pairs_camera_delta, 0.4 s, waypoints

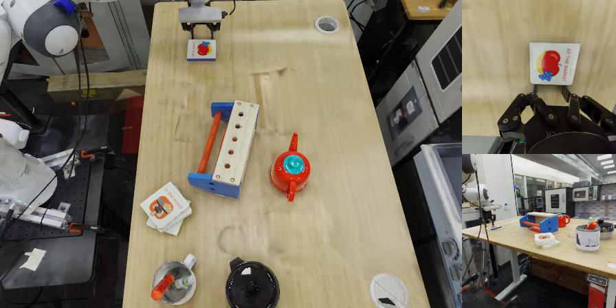R -103 -427 1146, 0 45 90, -100 0 0, 66. Camera 848, 1 -45 -89

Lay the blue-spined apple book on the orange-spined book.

position x=+4 y=+60 z=-30 rotation rx=-0.3 ry=+5.6 rz=+12.0
